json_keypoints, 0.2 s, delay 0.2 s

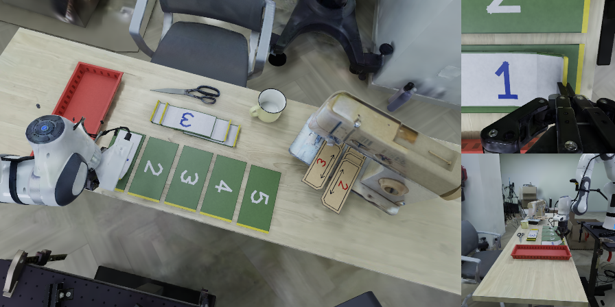R 452 115 51, 0 -1 -100, -100 5 0, 4. Camera 302 -248 910, 34 1 -94, 21 -98 6
{"arm": {"points": [452.3, 115.6, 170.5, 463.8, 114.3, 50.5, 440.2, 115.5, 50.6]}}

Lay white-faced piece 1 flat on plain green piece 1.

{"arm": {"points": [447.5, 116.8, 157.6, 468.2, 115.3, 37.6, 426.3, 117.1, 37.7]}}
